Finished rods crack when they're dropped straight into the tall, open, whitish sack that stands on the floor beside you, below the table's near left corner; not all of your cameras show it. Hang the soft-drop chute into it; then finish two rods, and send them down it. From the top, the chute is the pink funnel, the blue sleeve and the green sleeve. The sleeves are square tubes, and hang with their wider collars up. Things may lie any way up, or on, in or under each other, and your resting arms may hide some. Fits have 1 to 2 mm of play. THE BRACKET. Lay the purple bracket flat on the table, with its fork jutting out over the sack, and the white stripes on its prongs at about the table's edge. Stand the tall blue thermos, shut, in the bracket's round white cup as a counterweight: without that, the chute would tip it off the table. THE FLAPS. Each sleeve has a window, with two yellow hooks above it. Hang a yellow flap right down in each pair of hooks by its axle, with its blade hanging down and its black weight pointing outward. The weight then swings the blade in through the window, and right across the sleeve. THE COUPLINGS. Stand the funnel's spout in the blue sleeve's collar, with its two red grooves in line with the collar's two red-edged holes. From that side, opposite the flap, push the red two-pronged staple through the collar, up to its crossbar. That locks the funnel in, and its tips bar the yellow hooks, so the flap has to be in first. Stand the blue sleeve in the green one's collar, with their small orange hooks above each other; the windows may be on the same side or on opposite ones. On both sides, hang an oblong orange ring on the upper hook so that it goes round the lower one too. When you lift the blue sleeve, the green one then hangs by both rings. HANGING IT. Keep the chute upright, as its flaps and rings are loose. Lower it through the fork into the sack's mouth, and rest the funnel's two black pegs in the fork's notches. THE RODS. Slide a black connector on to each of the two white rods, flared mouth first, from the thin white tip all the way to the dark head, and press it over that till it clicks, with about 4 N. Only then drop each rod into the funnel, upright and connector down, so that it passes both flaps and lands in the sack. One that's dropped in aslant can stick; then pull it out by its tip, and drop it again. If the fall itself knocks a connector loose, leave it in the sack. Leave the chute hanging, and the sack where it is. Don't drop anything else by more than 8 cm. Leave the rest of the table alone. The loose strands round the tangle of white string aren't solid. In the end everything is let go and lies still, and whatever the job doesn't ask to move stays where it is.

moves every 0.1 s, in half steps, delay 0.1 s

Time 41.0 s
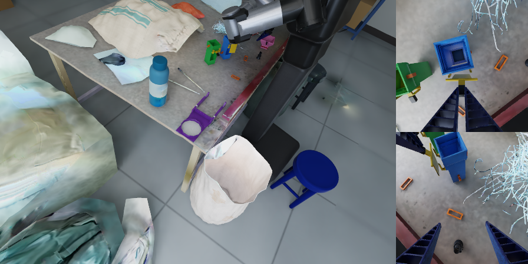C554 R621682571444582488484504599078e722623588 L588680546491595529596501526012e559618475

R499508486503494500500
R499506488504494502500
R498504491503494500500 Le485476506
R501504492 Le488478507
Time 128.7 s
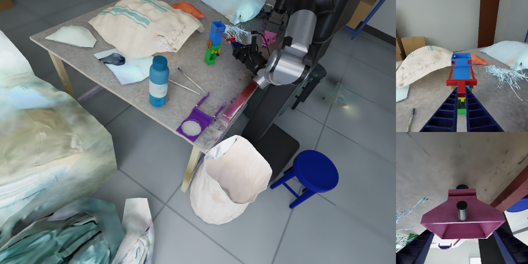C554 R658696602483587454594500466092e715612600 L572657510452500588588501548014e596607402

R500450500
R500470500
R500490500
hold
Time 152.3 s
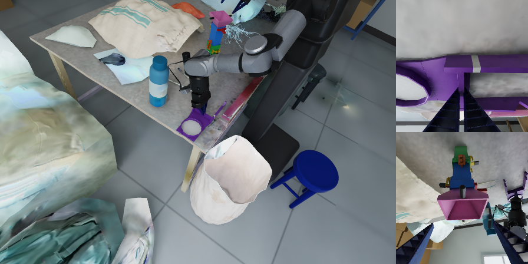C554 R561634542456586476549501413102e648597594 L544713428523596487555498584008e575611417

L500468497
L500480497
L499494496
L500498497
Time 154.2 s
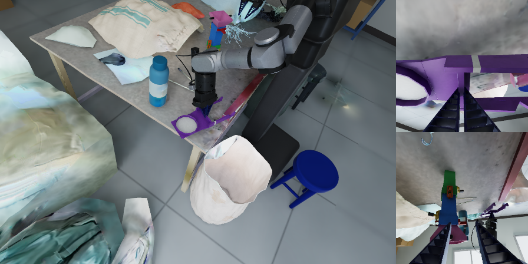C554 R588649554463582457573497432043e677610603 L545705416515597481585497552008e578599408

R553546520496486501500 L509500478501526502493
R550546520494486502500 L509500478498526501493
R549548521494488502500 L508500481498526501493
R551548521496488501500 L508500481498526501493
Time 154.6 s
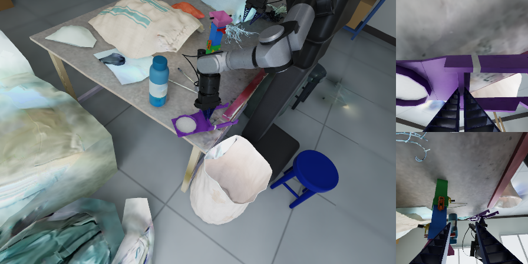C554 R599658558467580450581497441043e688613603 L546705412511597478594498535008e581595405

R550548520497486502500 L510500480498526501493
R551548521496486501500 L511500482500526500493
R551548521496488501500 L510500483500526500493
R551548521496488501500e526520485 L508500481500526503493
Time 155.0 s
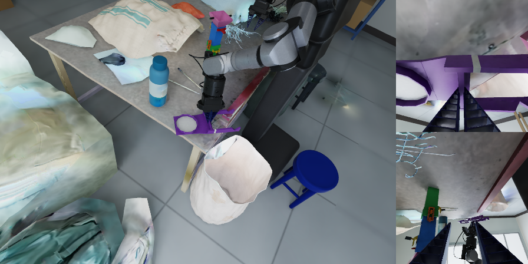C554 R609667562471578445587497450043e696616602 L548705408506597476599498517008e583591403

R553550520496486501500e521520484 L510502483500526503493
R549548518496486501500 L512502483500526500493
R551546521497486500500 L511500484500526500493
R553546523496486501500 L510500483498526501493
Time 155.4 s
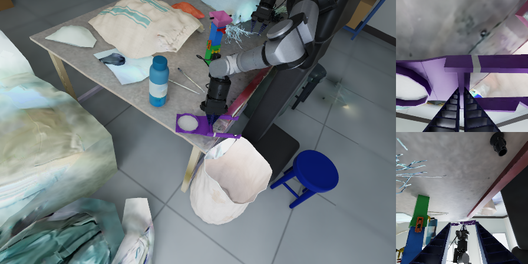C554 R620677566476576440592498461043e700619599 L550705404500597476600499497008e585587401

R554548522494486499500 L511502482498526501493
R554548522496484498500 L510502483500526500493
R553546520496484501500 L512502483500524500493
R551544521496486501500 L511500484498524501493
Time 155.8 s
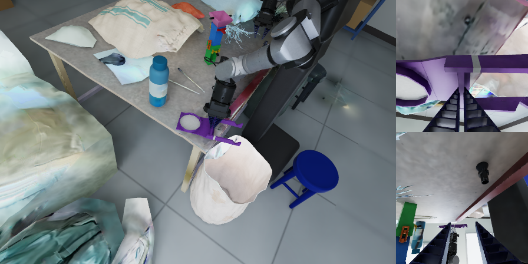C554 R631686572482575436596499472043e701620598 L552705401495597476598500478008e588584400

R531528511496492498500 L508502491500514500493
R525524506496492498500 L505502494500512500493
R529526508498488501500 L506502491500516500493
R532530509497490500500 L510502490500514500493
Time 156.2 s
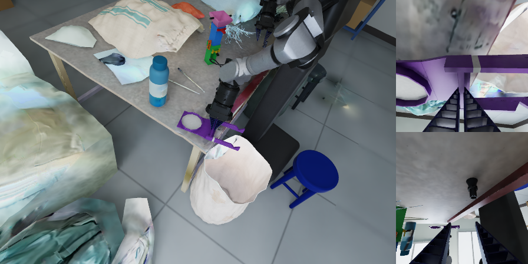C554 R638692575487573433598499480043e699621598 L553706399491597476594500466008e589582399

R525524506497492500500 L508502491500512500493
R518520504499494498500 L506502495500510500493e489488506
R515516504499494498500 L505502496500508500493e486488505
R514512502 L505502496499508498493
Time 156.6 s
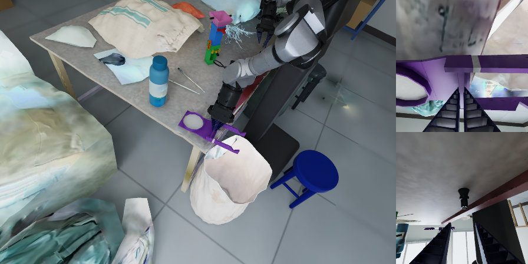C554 R642696576491572432599499486043e697622597 L553706397489597477591501459008e589580399

R508508501 L505502496
R506504498 L502502496500508500493
R505502496e498490507 L502504493500514500493
R502502496e497488510 L510504490500514500493
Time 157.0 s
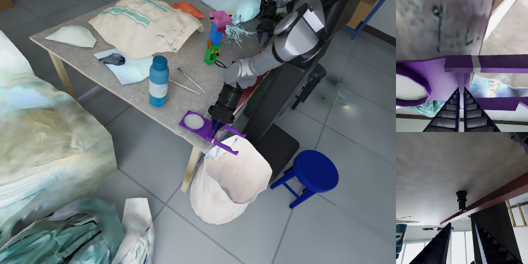C554 R643697577491572431599499486043e697622597 L554706397488597477589500454008e589579399

R503502500 L510504490500514500493
L508506491500514500493e494492502
L505504494500510500493e489492506
L505502494
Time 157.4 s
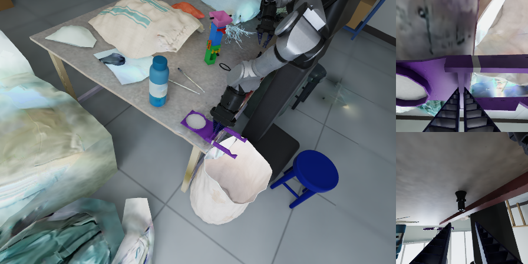C554 R644697577492572431599498487043e697621598 L555707395485596478584501445008e589578399

hold
hold
hold
hold
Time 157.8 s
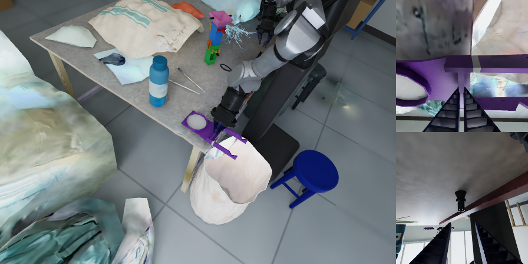C554 R644697576492572431599498487043e697621598 L555707394485596478583500444008e589578399

hold
L498510501
L498520501
L497524502
L497524502
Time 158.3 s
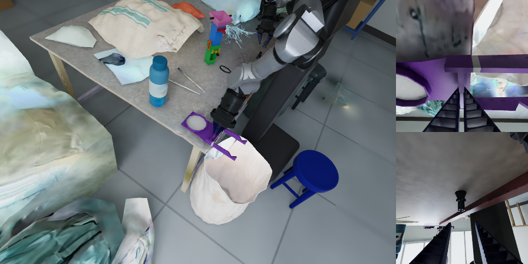C554 R644697576492572431599498487043e697620599 L555710395485597478583500444008e589581399

L497522502
L497522502e491518504
L497514500500500500514e489508506
L496504501500502500509
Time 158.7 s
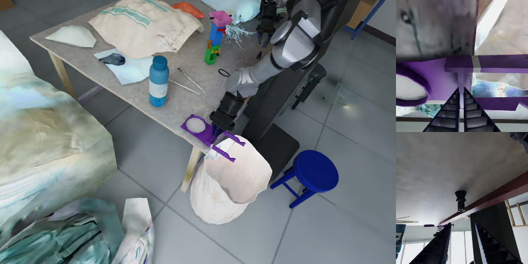C554 R644697576492572431599498487043e697620599 L555714395485596478583500445009e589585399

L497500502500502500505
hold
hold
hold
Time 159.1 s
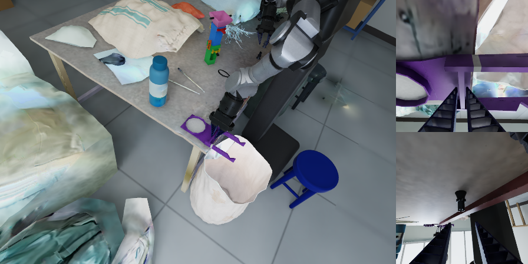C554 R644697576492572431599498487043e697620599 L555715395485596478583500444017e588585400

L502484506
L504468509
L509450508
L513438510
L510462507
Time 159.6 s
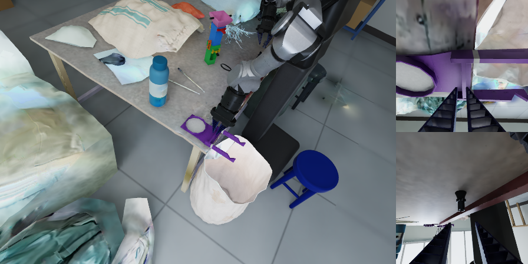C554 R644697576492572431599498487043e697620599 L556707397485596479583501444017e587578400

L506490501
hold
hold
hold
L485496516494508512540
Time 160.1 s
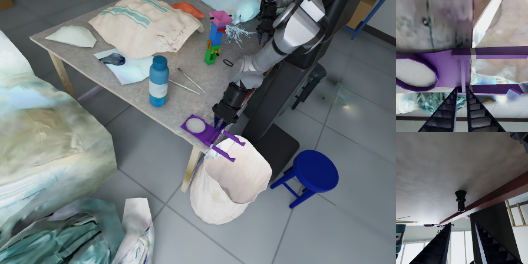C554 R644697576492572431599498487043e697620599 L556704398485597479583500444017e587575400

L469492536490516523540
L464496555492520526540
L460498553492520526540
L459498551491520524540
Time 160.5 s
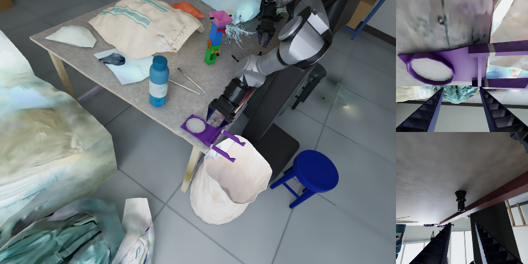C554 R644697576492572431599498487043e697620599 L549702404467591474574508433071e594582398

L456496551491522524524
L453492551491522524508
L452488546490520523500
L450482543490522523500
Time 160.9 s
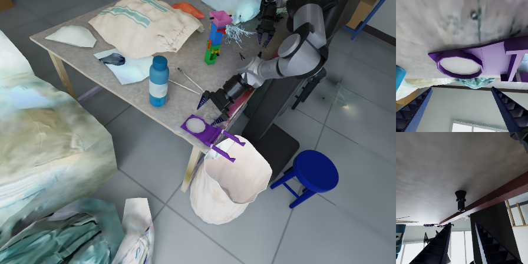C554 R644697576492572431599498487043e697620599 L539700413446580474560515421103e598593397

L450478540488522524500
L449474536488522524500
L448472537490522523500
L470484520495512514500
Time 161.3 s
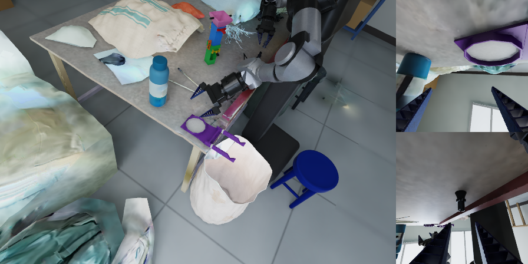C554 R644697576492572431599498487043e697620599 L528694422429567479542517411103e599600399

L470482520495512514500
L456472528490518520500
L469480521492512513500
L469480519492512513500
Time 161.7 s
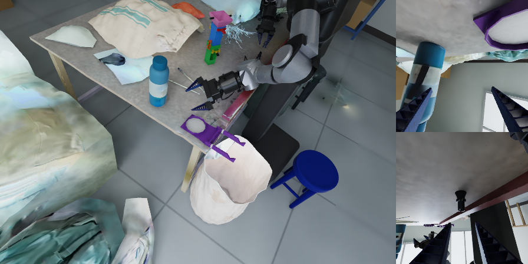C554 R644697576492572431599498487043e697620599 L520689427419556484530516406103e598603400

L453470528490518520500
L467480523494514515500
L468480524494514512500e480502507
L457472533490516517500e473504511
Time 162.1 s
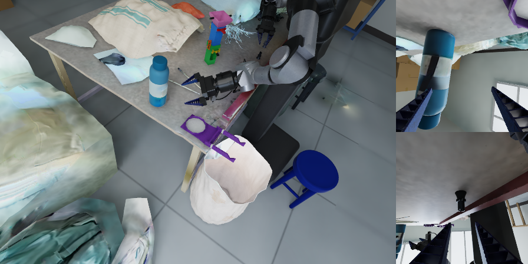C554 R644697576492572431599498487043e697620599 L512684431412546490518513403103e597605401

L461472527492514516500
L460470533489514516500
L448460547484520519500
L455466539489516516500
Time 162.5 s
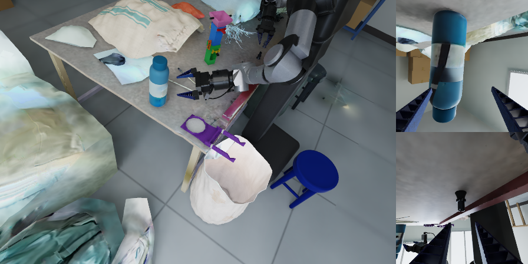C554 R644697576492572431599498487043e697620599 L503677439406534498505507400103e592606403

L474486519493508508500
L487494512495504504500
L488494511498504504500
L490494510
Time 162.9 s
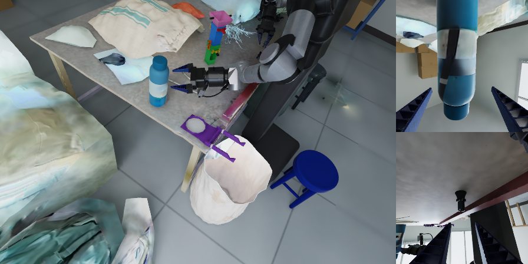C554 R644697576492572431599498487043e697620599 L498673443404528502499502400103e589607405

L492496509497502502500e482496506
L492496509e482496506
L493496508498502501500
L492498506497502502500
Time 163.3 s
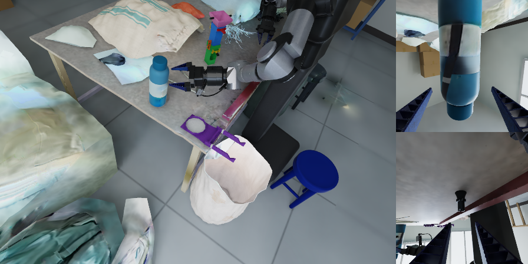C554 R644697576492572431599498487043e697620599 L496672445404527503497500400103e587607406

L494498505
L498500504
hold
hold
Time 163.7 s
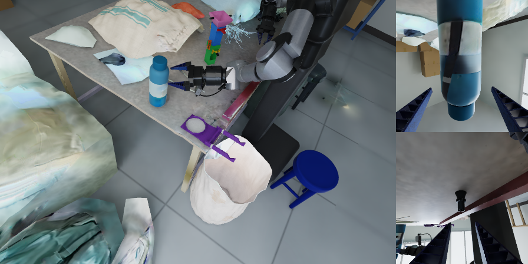C554 R644697576492572431599498487043e697620599 L495672445403526503496499400103e586607407

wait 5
L471508502502502499500
L445514504
L440510500
L457508500
L470508497
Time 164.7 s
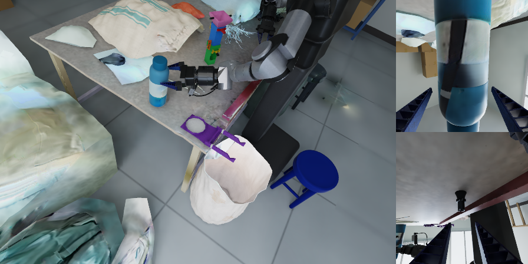C554 R644697576492572431599498487043e697620599 L486674446404526505495500400103e583610409

L476508498
L476506498
L486502498501500502460
L496500498501500502460
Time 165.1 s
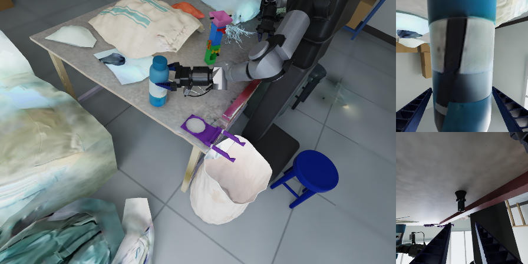C554 R644697576492572431599498487043e697620599 L481675446404526505495500400096e582611412

L500502500500500500460
L500502500500500500460
L500502500500500500460
L502502499500500500460
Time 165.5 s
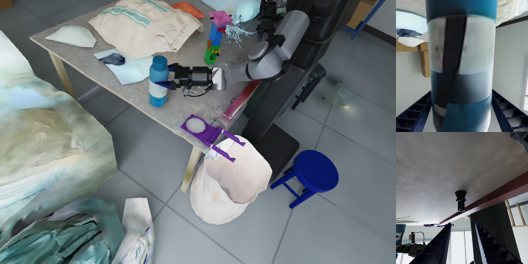C554 R644697576492572431599498487043e697620599 L481675446403525505495500400088e582612412

L502490499
L502478499
L497466500
L493456500
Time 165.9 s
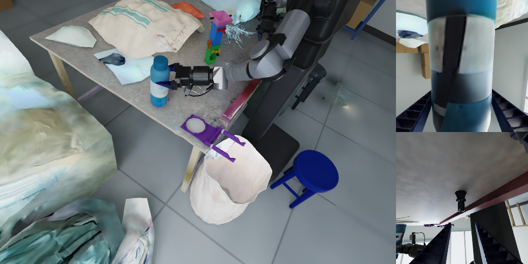C554 R644697576492572431599498487043e697620599 L482675446404527505495500400088e581610411

L492464499
L494480499e490486500
L493486498e490490503
L491486502
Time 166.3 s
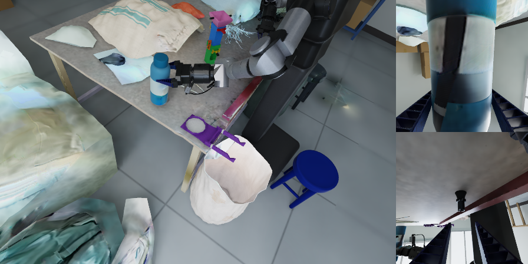C554 R644697576492572431599498487043e697620599 L482672446404527505495500400088e580606410

L491484502
L493484500
L493488500
L496492501
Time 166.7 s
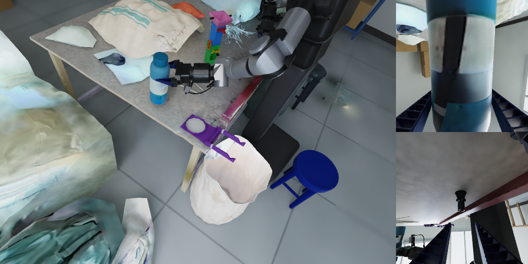C554 R644697576492572431599498487043e697620599 L482670446404526505495500400088e580606410

L498494501
L498498501
hold
hold
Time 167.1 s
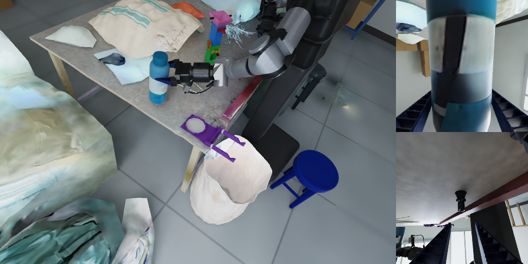C554 R644697576492572431599498487043e697620599 L481670446403525505495500400088e580605409

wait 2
L524498482
L548494464
L558494451499502498490
L537494469
L537494467
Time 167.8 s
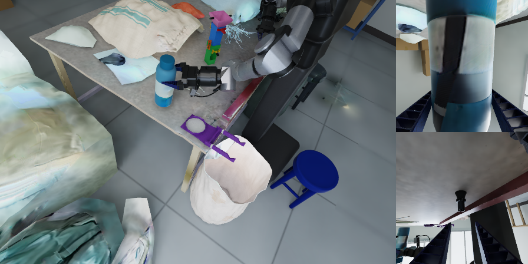C554 R644697576492572431599498487043e697620599 L490669440404526506494501400088e583601406

L549492463
L559498453496500498490
L540498467e507472490
L540496467
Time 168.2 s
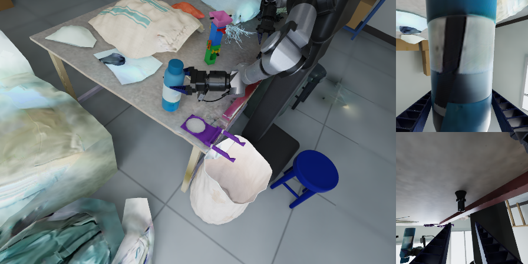C554 R644697576492572431599498487043e697620599 L499667433404526506493500400088e587595402

L552492463
L564496452
L543496467
L543496467
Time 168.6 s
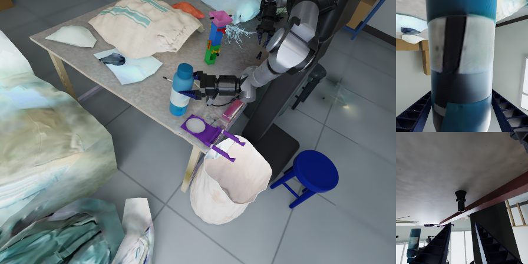C554 R644697576492572431599498487043e697620599 L509666426404526507493500400088e589590400

L554492462
L559498453
L543500465
L535502471499500498490e503492498
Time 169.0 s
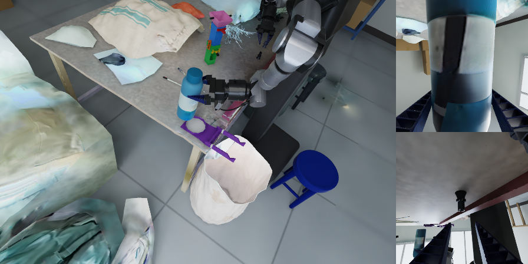C554 R644697576492572431599498487043e697620599 L518664420404526507493500400088e592587398

L534504472e503494498
L529506473
L525504476
L521504479
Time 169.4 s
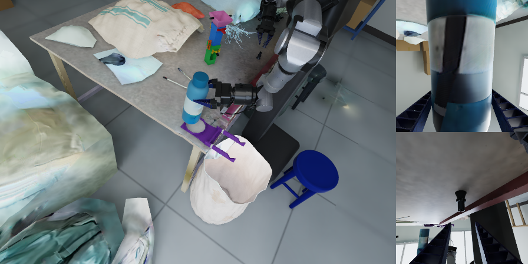C554 R644697576492572431599498487043e697620599 L524665416404526508492500400088e594586398

L518504481
L515502484
L514502485
L513502488
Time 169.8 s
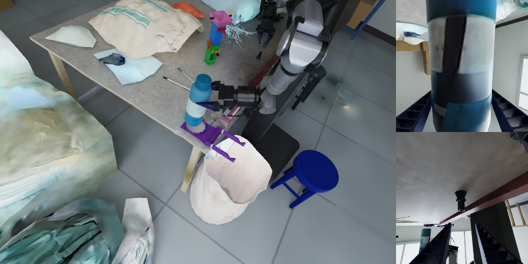C554 R644697576492572431599498487043e697620599 L527665413404526508492500400088e595586397

L513502488
L512500486
L512502486
L507502490
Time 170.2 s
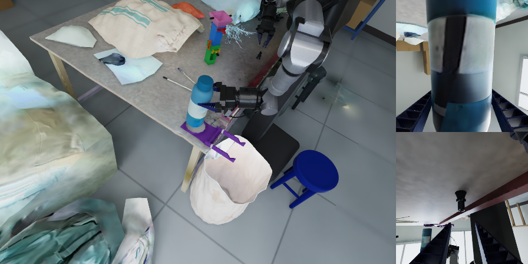C554 R644697576492572431599498487043e697620599 L528666412404526508492500400088e596586397

L504500492
L502500493
L502500493
L502500493
L504500495
L502500496
hold
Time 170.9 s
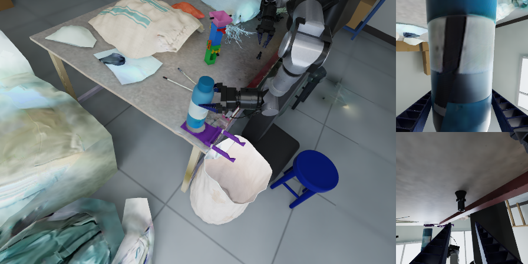C554 R644697576492572431599498487043e697620599 L529666411404526507492499400088e597587397

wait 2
L502510499502500499490
L503522500
L501526504500502497490
L498520504
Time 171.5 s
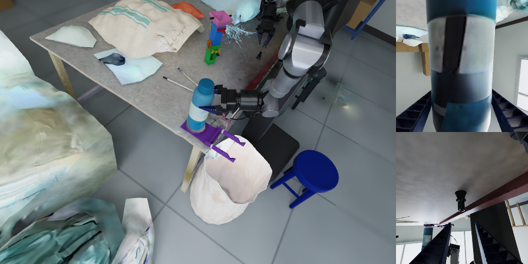C554 R644697576492572431599498487043e697620599 L530668411404527507493500400088e598588397

L498516504
L498510504
L498508504502500499490
L498510504
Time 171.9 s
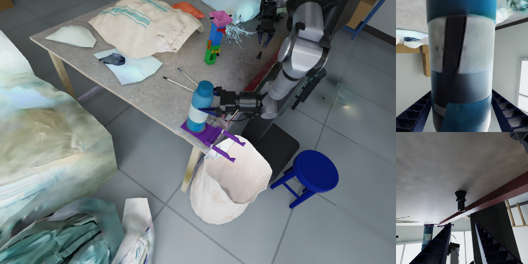C554 R644697576492572431599498487043e697620599 L530671411404528507493500400088e598591397

L500512503
L500512503
L499512506502500499490
L498508504
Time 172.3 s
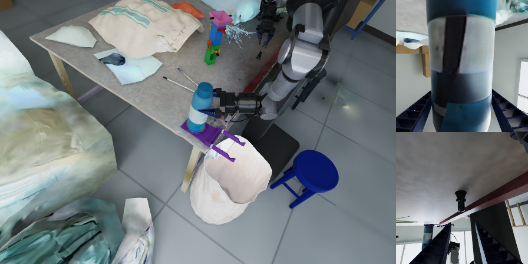C554 R644697576492572431599498487043e697620599 L530673411404528507493500400088e599592397

L498504504
hold
hold
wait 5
L500500500500500500515
